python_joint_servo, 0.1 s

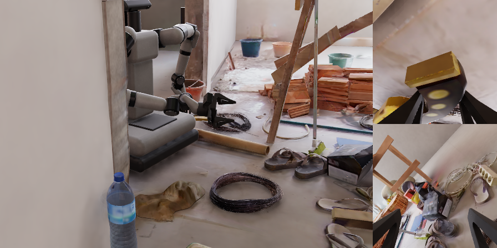R joints -26 52 -48 -111 94 -22 3, 566 -121 372, 92 39 -2, 26 -64 -73, 75. L joints -12 95 -100 -99 -46 26 13, -19 451 79, 19 13 -97, -84 53 -9, 39. Camera 1239 -1474 866, -52 79 -34, 84 55 0
right.servo_j([-0.448, 0.908, -0.837, -1.942, 1.644, -0.391, 0.050])
right.gripper.move(0.075)
left.servo_j([-0.207, 1.665, -1.740, -1.733, -0.809, 0.453, 0.230])
left.gripper.move(0.039)

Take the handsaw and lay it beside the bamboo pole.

right.gripper.move(0.076)
left.servo_j([-0.161, 1.592, -1.701, -1.662, -0.782, 0.453, 0.237])
left.gripper.move(0.000)
